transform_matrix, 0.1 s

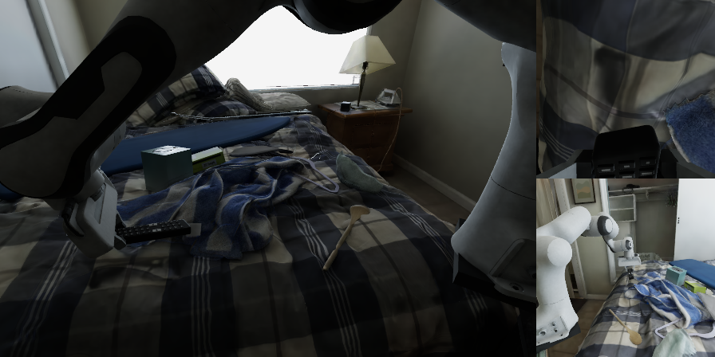R 616 331 186, -16 -28 -95, 85 -52 1, 39. Camera 145 504 518, 49 -74 -46, -83 -55 -1
matrix: 0.494 0.855 -0.158 0.616 0.807 -0.519 -0.281 0.331 -0.322 0.011 -0.947 0.186; gripper: 0.039

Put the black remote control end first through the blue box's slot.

matrix: 0.635 0.771 -0.056 0.617 0.756 -0.634 -0.163 0.309 -0.161 0.061 -0.985 0.261; gripper: 0.000
